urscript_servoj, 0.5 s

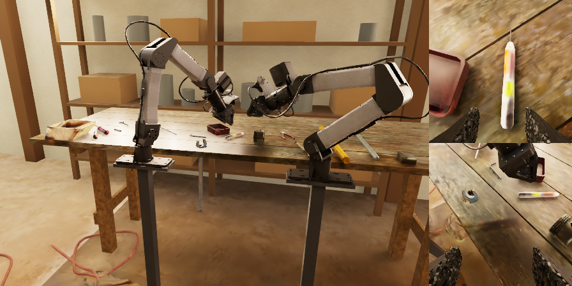R joints 59 42 30 -19 6 3, 162 -77 179, 53 67 -51, 79 -62 0, 59. L joints -36 100 63 -17 -4 1, 365 62 83, 51 -30 -81, -56 -82 -5, 41. Camera -982 -178 435, 93 21 -32, 22 -98 0
servoj([1.0328, 0.7268, 0.5264, -0.3362, 0.1013, 0.0600]) # right
rq_move(96) # right
servoj([-0.6225, 1.7464, 1.1048, -0.2956, -0.0647, 0.0110]) # left
rq_move(145) # left

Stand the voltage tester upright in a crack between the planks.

servoj([1.0328, 0.7268, 0.5264, -0.3316, 0.1012, 0.0600]) # right
rq_move(95) # right
servoj([-0.6069, 1.7567, 1.1116, -0.2953, 0.0110, 0.0278]) # left
rq_move(146) # left
